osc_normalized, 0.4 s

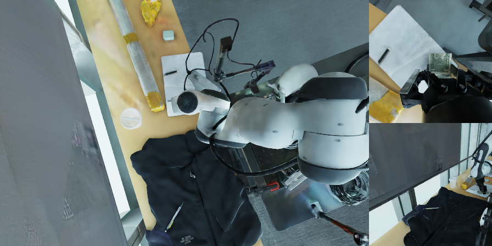R 439 -309 28, -25 -19 -95, -57 82 -1, 68. Camera 588 -75 1076, -5 -15 -99, -95 32 0

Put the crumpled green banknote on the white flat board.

[-0.005, -0.010, -0.016, -0.004, 0.003, -0.001, 0.37]
